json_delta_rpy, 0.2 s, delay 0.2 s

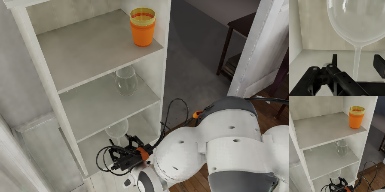R 618 157 76, 97 -26 -3, -26 -97 1, 64. Camera 146 513 981, 45 -50 -74, -74 -67 0

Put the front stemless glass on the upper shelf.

{"arm": {"position": {"x": -0.5, "y": 0.2, "z": -0.4}, "grip": 1.00}}
